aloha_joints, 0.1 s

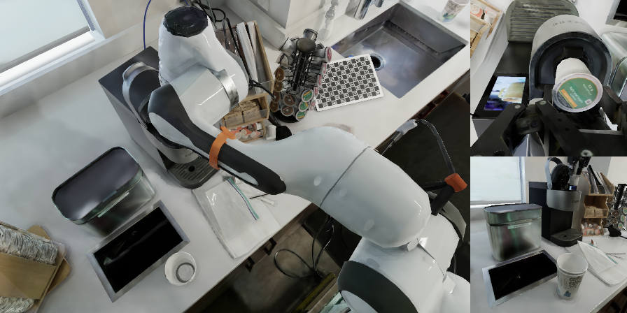R joints 2 13 3 -80 1 108 -4, 692 58 366, 24 5 -97, -13 99 2, 50. Camera 262 240 1015, 34 -30 -89, -65 -76 0
[0.030, 0.229, 0.054, -1.404, 0.015, 1.892, -0.062, 0.59]

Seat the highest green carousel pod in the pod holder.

[0.045, 0.265, 0.055, -1.351, -0.008, 1.890, -0.027, 0.12]
